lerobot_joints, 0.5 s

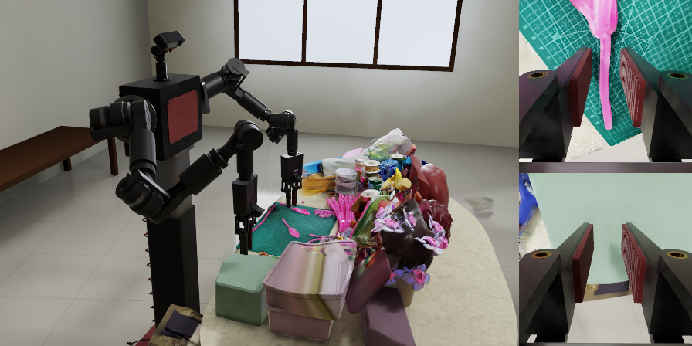R joints -75 44 115 -109 69 129 35, 444 -438 168, 0 0 -100, -1 -100 0, 22. L joints 42 71 -45 -98 -53 101 -47, 386 233 28, 1 -1 -100, -52 -85 0, 22. Camera 939 -1677 888, -32 88 -34, 94 34 0
{"right_j1.pos": -74.8, "right_j2.pos": 43.5, "right_j3.pos": 115.1, "right_j4.pos": -108.9, "right_j5.pos": 69.1, "right_j6.pos": 128.6, "right_j7.pos": 34.6, "right_grip.pos": 26, "left_j1.pos": 42.1, "left_j2.pos": 71.5, "left_j3.pos": -45.0, "left_j4.pos": -98.2, "left_j5.pos": -53.0, "left_j6.pos": 100.8, "left_j7.pos": -46.6, "left_grip.pos": 26}

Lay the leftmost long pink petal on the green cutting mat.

{"right_j1.pos": -74.8, "right_j2.pos": 43.5, "right_j3.pos": 115.1, "right_j4.pos": -108.9, "right_j5.pos": 69.1, "right_j6.pos": 128.6, "right_j7.pos": 34.6, "right_grip.pos": 26, "left_j1.pos": 42.8, "left_j2.pos": 71.7, "left_j3.pos": -44.4, "left_j4.pos": -97.7, "left_j5.pos": -52.4, "left_j6.pos": 99.7, "left_j7.pos": -46.3, "left_grip.pos": 22}
